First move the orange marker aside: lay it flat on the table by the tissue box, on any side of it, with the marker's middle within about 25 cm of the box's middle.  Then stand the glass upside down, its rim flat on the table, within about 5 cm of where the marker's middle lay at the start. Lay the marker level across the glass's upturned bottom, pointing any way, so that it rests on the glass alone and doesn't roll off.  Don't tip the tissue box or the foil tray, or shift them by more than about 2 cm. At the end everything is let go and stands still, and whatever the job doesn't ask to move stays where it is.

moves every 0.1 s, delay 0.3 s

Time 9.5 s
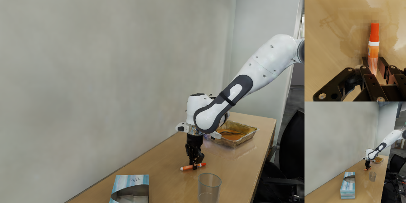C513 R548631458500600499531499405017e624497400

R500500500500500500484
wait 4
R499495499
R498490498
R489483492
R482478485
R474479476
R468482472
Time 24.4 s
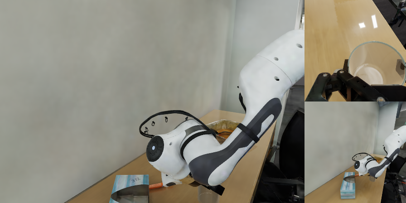C513 R554617408562564546560500420082e609502369

R498501499
R498501499
R498501499
R498501499
R498497501499500501490
R499494503498500502490
R499488509495500506490
R500483516492500510490
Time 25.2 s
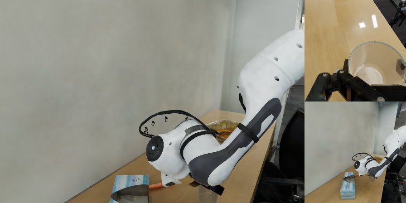C513 R554617408561564546560500420082e609502369

R503480524487500515490
R508478529483500518490
R513479530481500521490
R516480529480499522490
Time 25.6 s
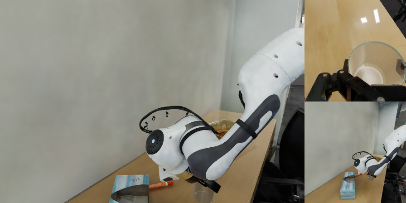C513 R550616412555571543560503420082e612499372

R517484526481498522490
R516486523481498522490
R515490522481498522490
R513493522482498523490
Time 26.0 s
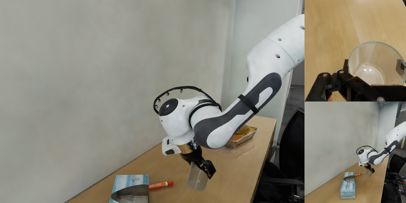C513 R549613422541586531558502419082e621492378

R512496523482498523490
R511498524483497523490
R510501524483497523490
R508503524484497523490
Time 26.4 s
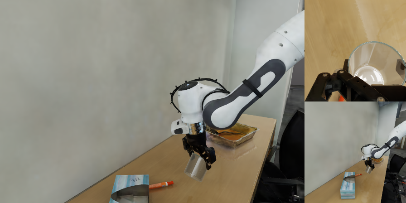C513 R549611433517598512558500418082e632485384

R507505524484497524490
R505507524485497524490
R503511526485498524490
R501516527485498524490
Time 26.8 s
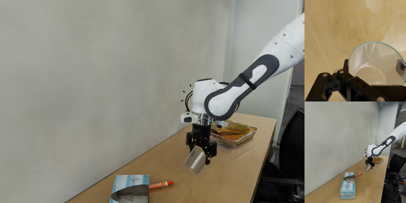C513 R550613441497600496558499418082e636484389

R499519528486498523490
R496518527488498521490
R493514522490497518490
R492510516491497515490
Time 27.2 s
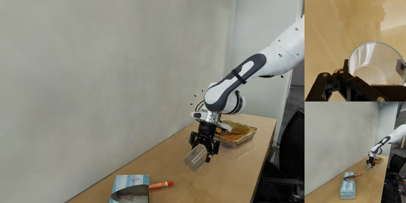C513 R552617450471593478557498418082e639487399

R491507511493497513490
R491505508494497511490
R492503506495497509490
R493502505495497509490
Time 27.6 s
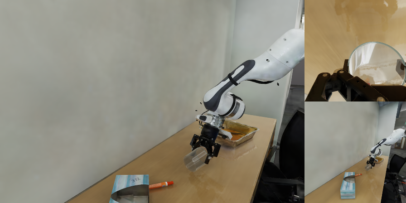C513 R552623457459586470557499418082e639492408

R494499503496498507490
R495500502497498507490
R496501502498498506490
R497503501498498506490
